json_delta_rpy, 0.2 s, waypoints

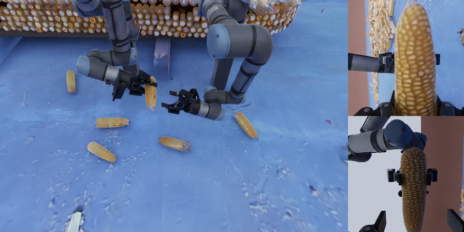R -456 59 366, -5 90 44, -2 43 -90, 88. L -419 116 391, 4 -89 -45, -2 45 -89, 51. Camera -1083 25 1047, 61 -1 -79, 0 -100 1

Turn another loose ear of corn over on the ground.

{"right": {"position": {"x": 0.0, "y": 0.0, "z": 0.1}}, "left": {"position": {"x": 2.0, "y": -2.8, "z": 3.3}, "rotation": {"roll": -0.7, "pitch": -0.1, "yaw": 0.5}, "grip": 0.12}}
